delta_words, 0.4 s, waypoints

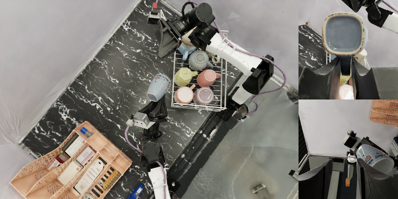R 32 636 238, -79 -7 -61, -9 100 0, 40. L 39 725 110, 12 -22 97, 84 -50 -22, 13. Camera 1057, 0 99 13, 100 0 0

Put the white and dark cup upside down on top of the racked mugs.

R left 1 down 7 away 5 tipnear 3 tipright 4 open 1 L right 39 down 1 away 6 tipnear 13 cw 9 tipleft 14 close 13
